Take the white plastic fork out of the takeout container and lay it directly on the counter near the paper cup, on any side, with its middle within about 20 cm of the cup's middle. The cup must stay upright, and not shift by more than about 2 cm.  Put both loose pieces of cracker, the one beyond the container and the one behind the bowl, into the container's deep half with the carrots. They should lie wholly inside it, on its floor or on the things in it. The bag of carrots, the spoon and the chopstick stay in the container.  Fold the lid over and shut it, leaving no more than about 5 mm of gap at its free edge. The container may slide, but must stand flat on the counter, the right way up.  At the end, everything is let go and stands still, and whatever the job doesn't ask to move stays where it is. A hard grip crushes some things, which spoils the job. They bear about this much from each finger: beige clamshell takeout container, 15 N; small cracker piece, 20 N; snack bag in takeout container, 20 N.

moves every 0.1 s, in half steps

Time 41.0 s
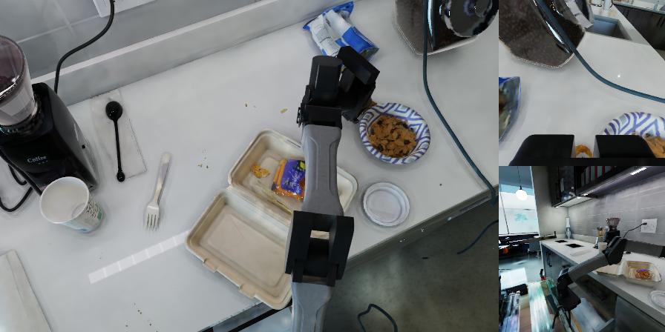C566 R570692377583532545551484416000

R498512500
R498510500
R500508500
R500502500
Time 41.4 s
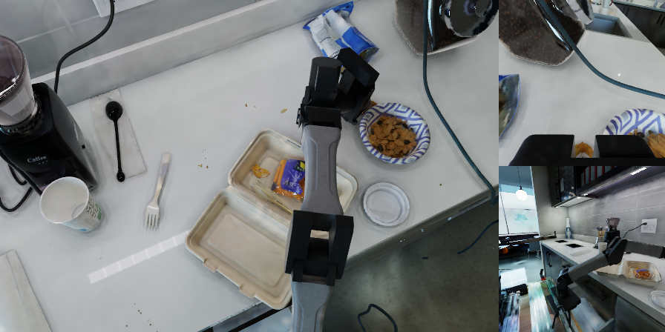C566 R570694377583532545551485415000

hold
R500502500
R500506500
R500506500
R500506498
R500506498
R500506498
R500508498
R500508498
R500508498
R500506498
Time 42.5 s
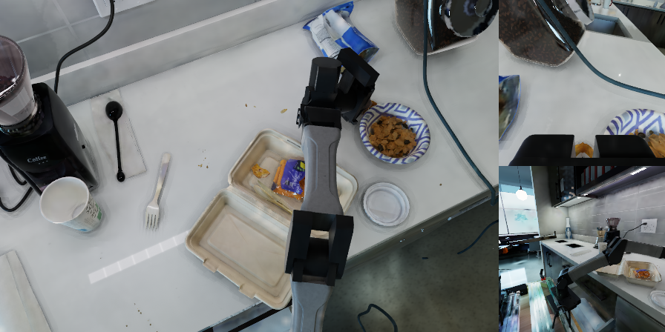C566 R570694377583532545551486415000

R499506496
R499506496
R499506496
R499506496
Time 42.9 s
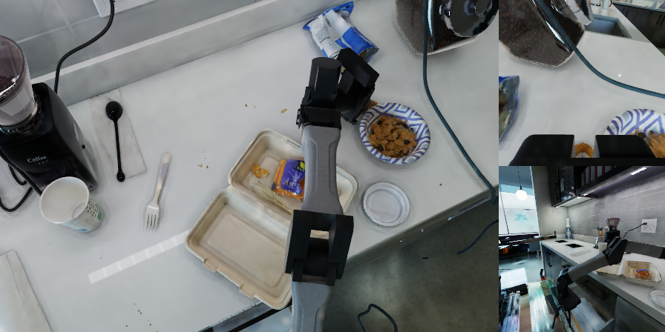C566 R570694377584531545551486415000

R499506496
R484504500496496501500
R469504506496494501500
R459504510498492500500
R453502511498490500500
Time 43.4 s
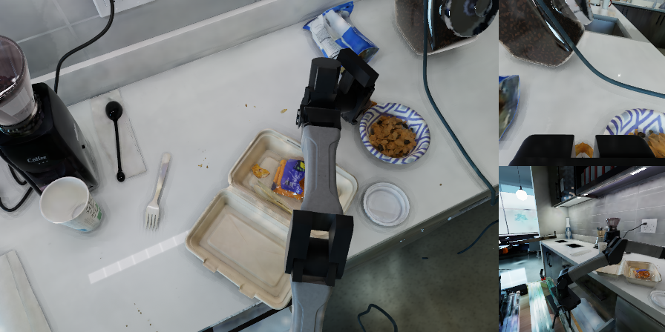C566 R570694377584531544550486415000

R441504514498488500500
R436502517498486500500
R432502522498484502500
R428502522498484502500
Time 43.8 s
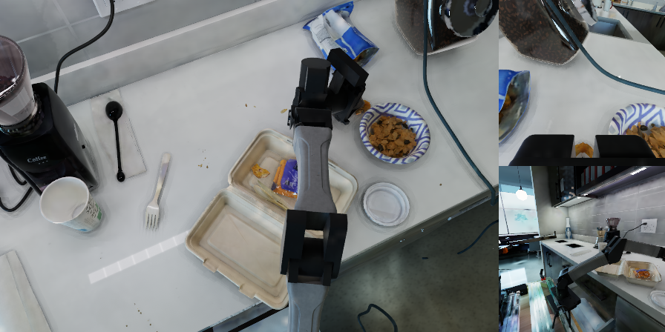C566 R565694378584530546551485416000

R436486521498484502500
R442472520501484504500
R452444519505486503500
R463416521512488502500
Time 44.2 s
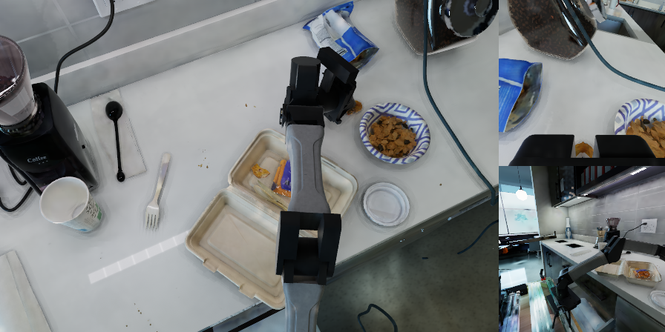C566 R560694377582534547555481419000

R463414511519494509540
R463414497526502514540
R464424491529506518538
R463434493529504518516
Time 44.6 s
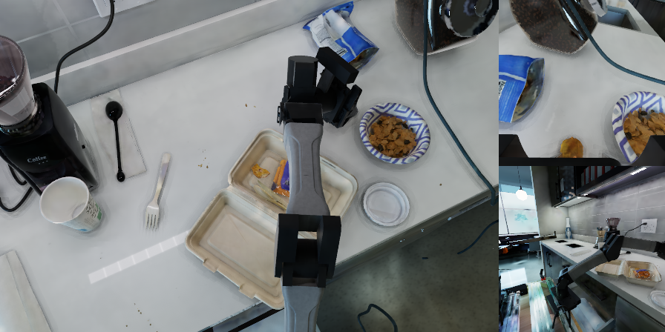C566 R557693375580539546555485418046

R465442497526504514500
R471442498524504513500
R474446500522502511500
R474448500520502511500
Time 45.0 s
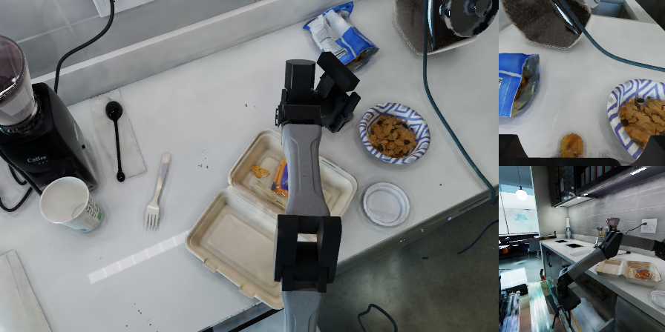C566 R555694372579541545553492415046

R474450500518502510500
R472454502518500510500
R474456504517500508500
R475454506515498506500
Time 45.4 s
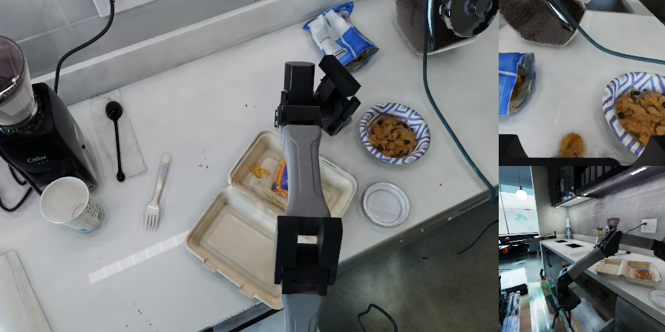C566 R554694371579543544550496414046

R477454509513496504500
R477454511512496502500
R479452511512496502500
R479454511510494503500
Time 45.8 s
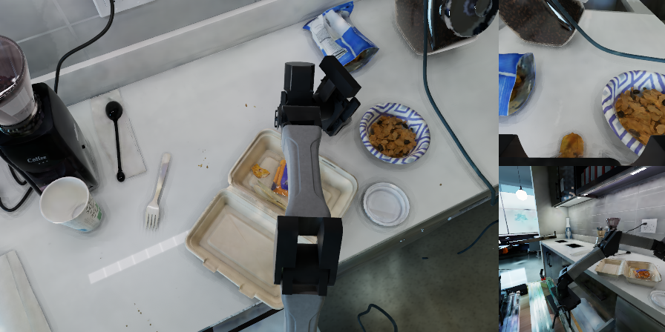C566 R554694371579543544550497414046

R479452511510494503500
R481454509510496501500
R489456508510498501500
R501460504510500499500
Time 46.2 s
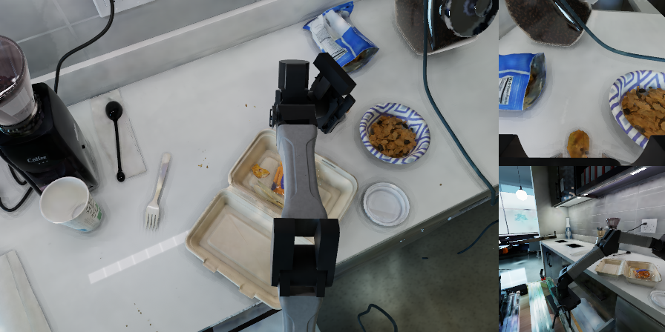C566 R550691372576544548553499415046

R508470503508502499500
R510484501
R508500499
R506506501
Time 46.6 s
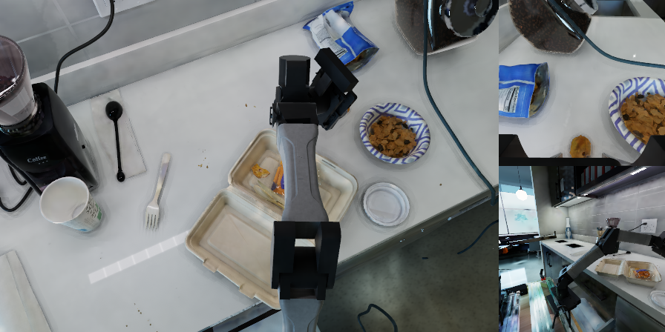C566 R550687372576542549553502415046

R504506499
R504504499
R504506499
R502506500
R502506500
R502506500
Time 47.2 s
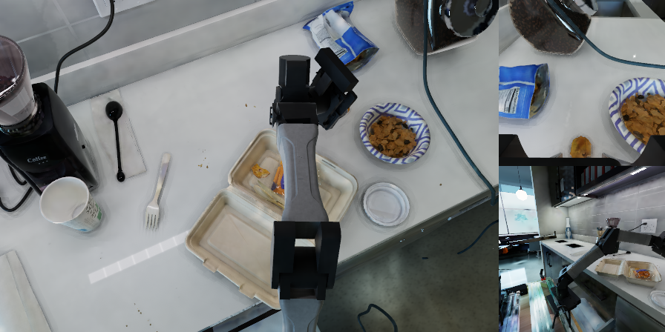C566 R550687372577542549553502415046

R502506500
R502506500
R509516507498502500500
R516524512496502503500
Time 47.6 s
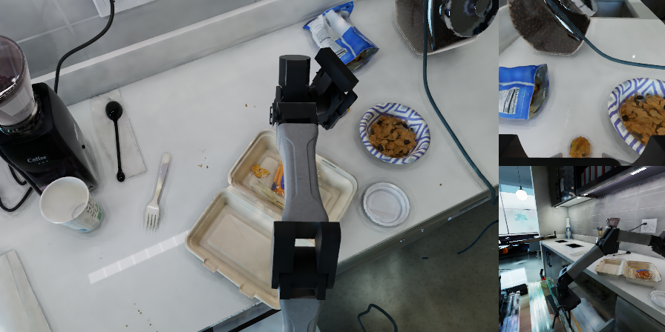C566 R551687372577541549553502415046

R520530515497502505500
R520536511495502505500
R516544510495500505500
R508542511497498505500
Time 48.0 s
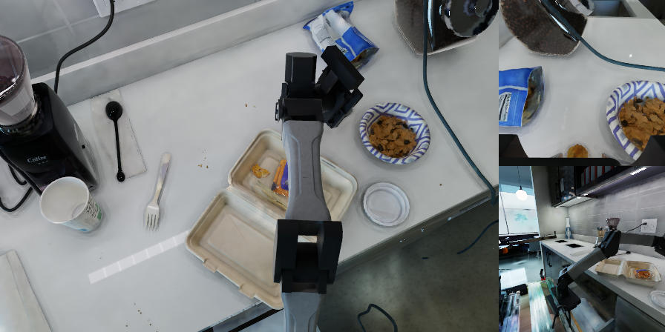C566 R554688373578542546551501414046

R504542514499496504500
R504542514499496504500
R505548509495496505500
R505556505491498505500
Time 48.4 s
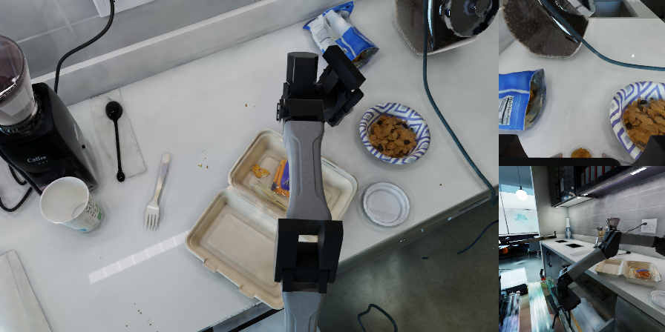C566 R554689375577542548551503414046

R505554505493498505500
R501544506495496505500
R501530506497496505500
R501530504496498503500
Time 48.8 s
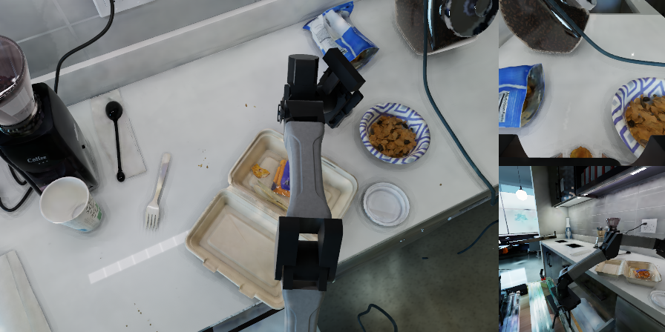C566 R555691375577542547551503414046

R500530502494498503500
R500530502494498503500
R500528502494498503500
R500522502
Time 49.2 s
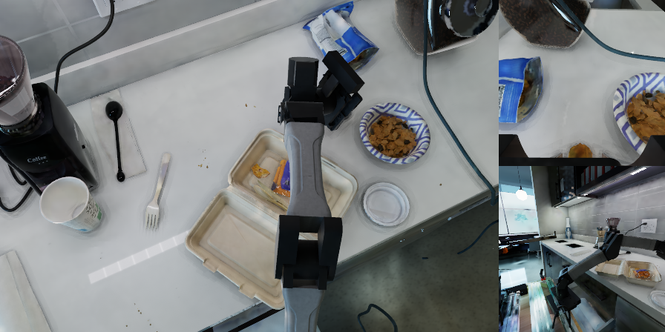C566 R555694375577544547552501414046

R501506504
hold
hold
hold
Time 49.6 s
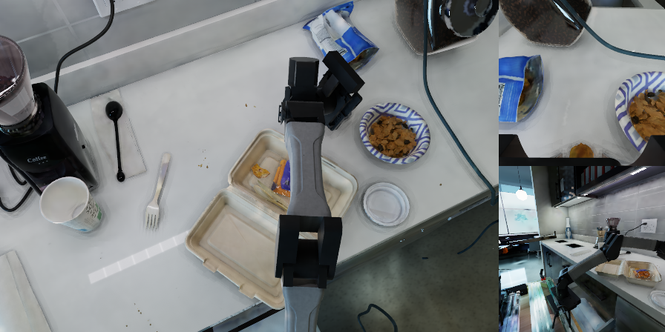C566 R555695375576545547552501415046

hold
R500500500500500500495
R500498500500500500495
R500498500500500500492
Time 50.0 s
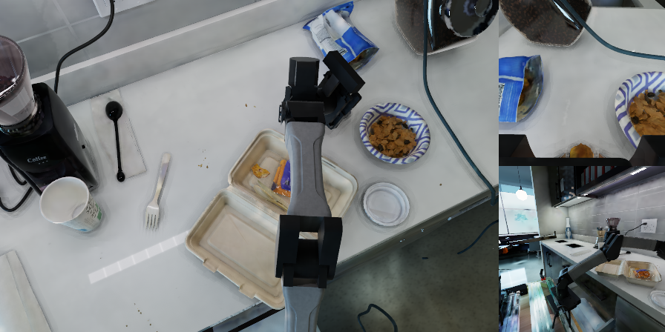C566 R555695375576545547552501415039

R500498500500500500492
R500498500500500500492
R498498500502500500492
R500498500502500500495
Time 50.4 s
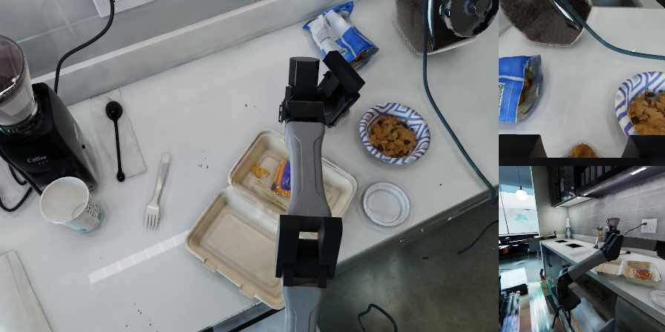C566 R555695376576545547552501415027

R498498498500500500492
R499474494498500500495
R497448494498498500495
R489412495498486500506
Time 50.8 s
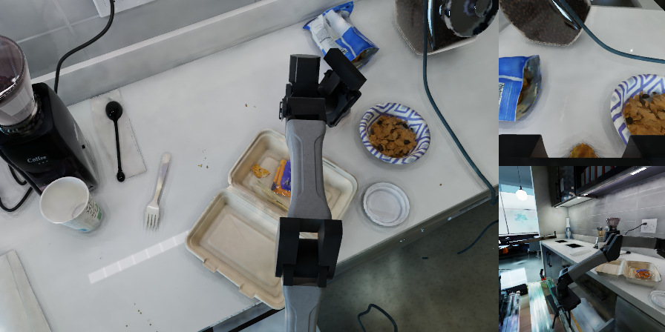C566 R555691374576546546553499415026

R481394495498472500500
R471398484490460501500
R464382475488452502500
R461384469488450502500
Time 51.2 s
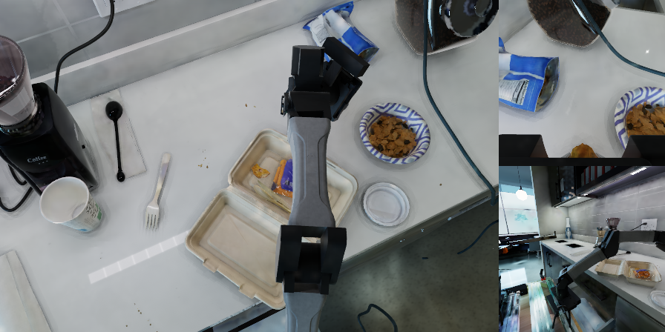C566 R550683373565552555567495426026

R457404466488448500500
R454440462484446500500
R450466461482444501500
R448476461482444501500
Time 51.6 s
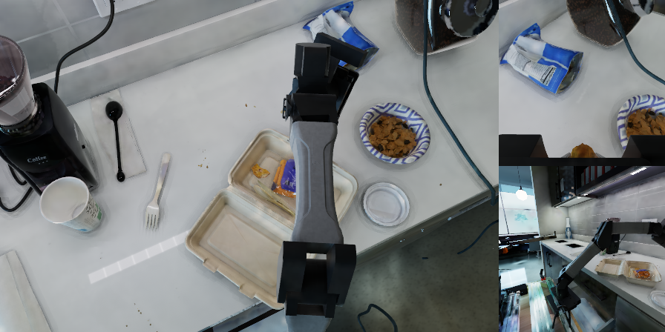C566 R544678367549559564583490445026

R448472461484444500500
R450462463486446500500
R450456463488446500500
R452456460488446502500
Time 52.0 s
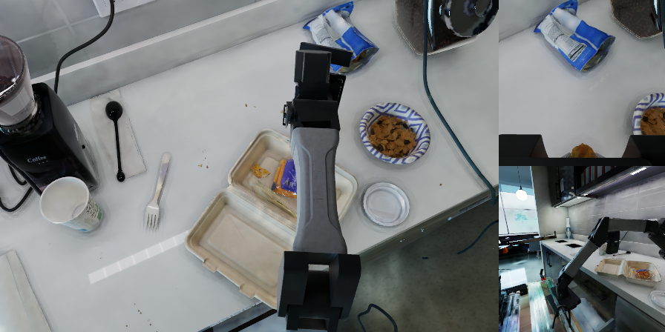C566 R537678362531568567594488469026

R450460459488444502500
R450464459488444502500
R450466459490444501500
R448468459490444501500
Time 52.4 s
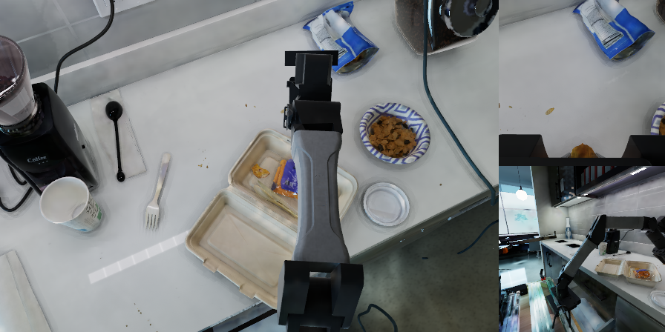C566 R530679356512575564599488495026

R448466459490444501500
R446464459490444501500
R444458463494442501500
R446448473498442502500
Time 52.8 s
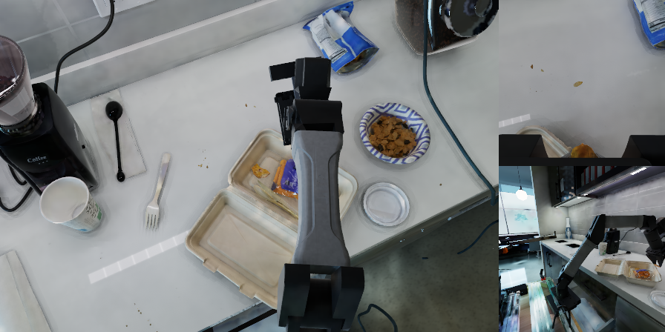C566 R524681348495584554598493521026

R444448476500442502500
R442456476500442502500
R440474474496444503500
R454484486498458502500
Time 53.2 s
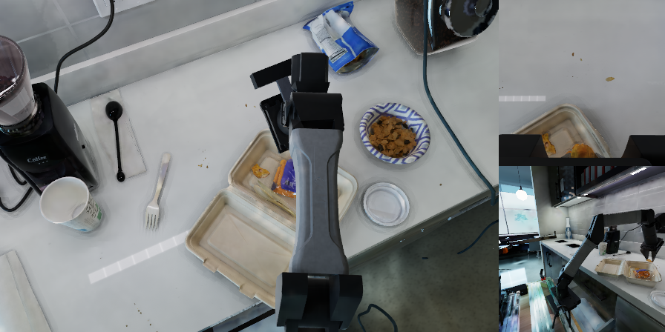C566 R517676342480586546590497544026

R461498495502468502500
R467508493502476500500
R468514486500480500500
R469512482498484498500
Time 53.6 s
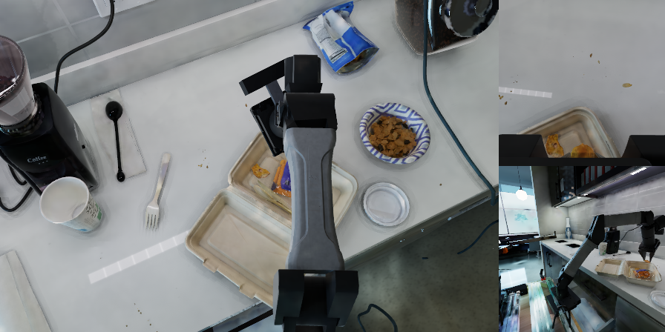C566 R513679341475587542585499553026

R473500482500486500500
R478490485504488499500
R477490483504488499500
R477482483506488499500
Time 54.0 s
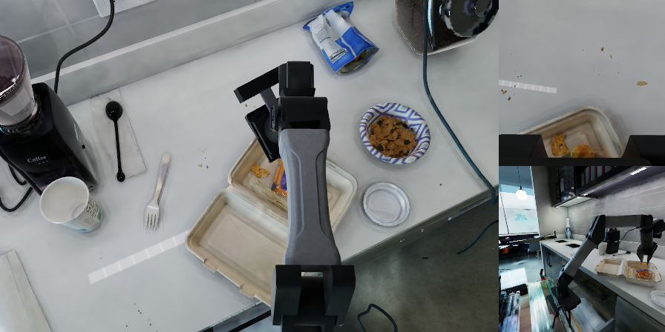C566 R511683340473588538583502555026

R478474485508488499500
R482466488510490499500
R489462491510492499500
R491462493510494499500
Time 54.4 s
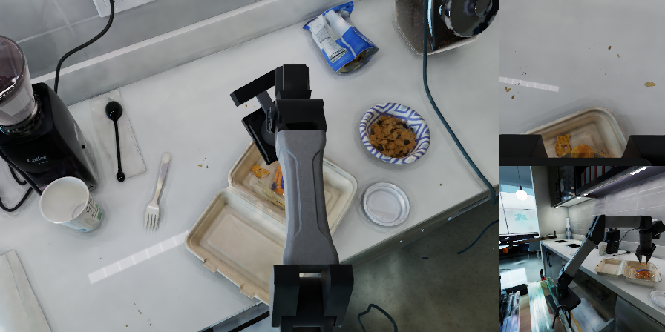C566 R510684339472589537582502557026

R491462493510494499500
R491462493510494499500
R491468493510494499500
R493480495506496499500
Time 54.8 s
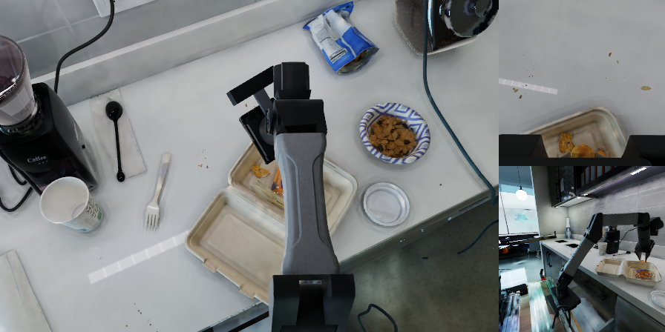C566 R509679338471587540581499559026

R498498498
R500508500
R500510500
R500510500
R500510500
R502510500
R500508500
R500508500
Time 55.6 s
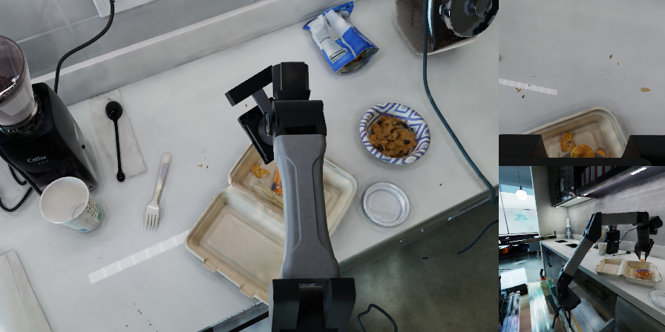C566 R508678338471587541580499560026

R500506502
R500506502
R500532502498500500490
R500556502
R501568496
R501554494
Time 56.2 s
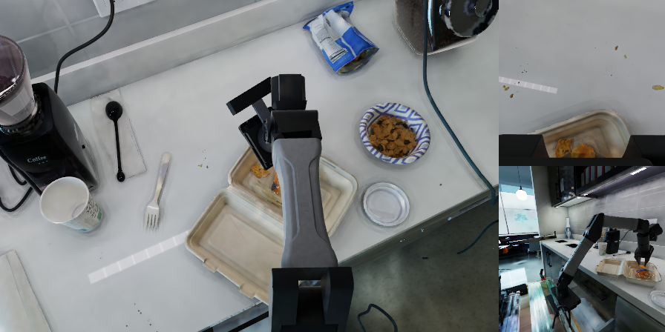C566 R508689338471588539580500560025

R502524498502502500515
R502504498504502499515
R502482498504502499511
R502464498
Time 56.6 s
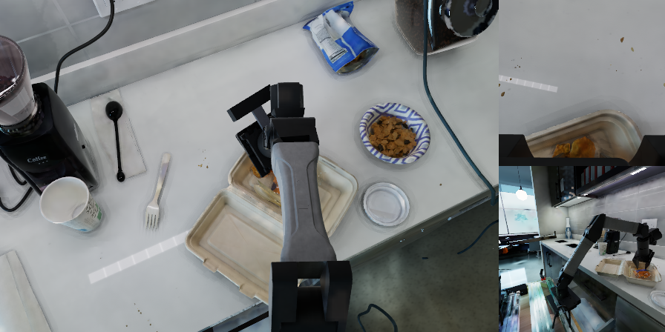C566 R508694338471588538580501560041

R501432496
R501400494506502499500
R503372481514500500500
R504368459518500499500
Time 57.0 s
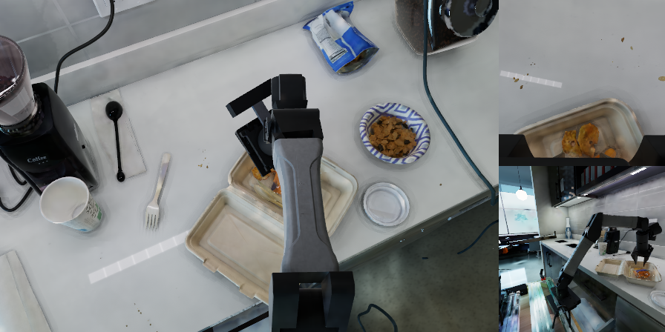C566 R508684333471589535580503560041

R505390433519498493533
R506410424526494486533
R506438424524492483520
R509464422523490475500
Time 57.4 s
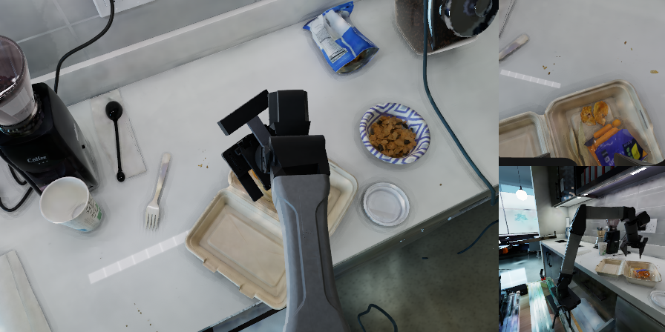C566 R508672321473586543578493562075

R515478421526490468500
R517482437520492471500
R519476437524492470500
R521476434530492468500
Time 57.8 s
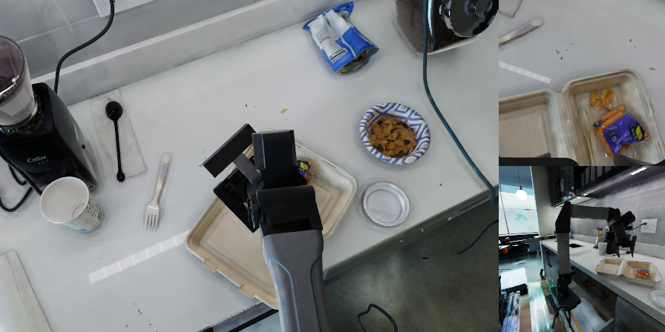C566 R507672309480584551571477566074

R520482439522494473500
R519476437524494470500
R521478436528494468500
R518484441522494471500
